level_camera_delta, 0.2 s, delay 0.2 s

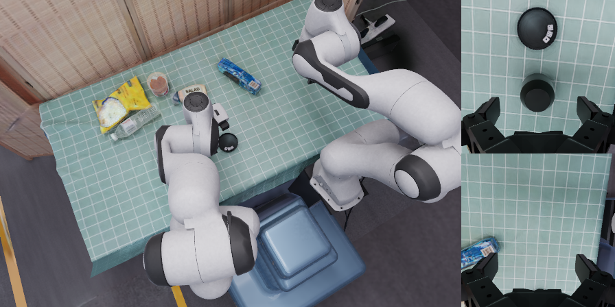R 249 1059 615, 1 100 -2, 45 -2 -89, 85. L -94 1195 409, 0 100 0, 50 -1 -86, 85. Camera 1368, 0 96 29, 100 0 0

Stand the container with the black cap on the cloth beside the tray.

done
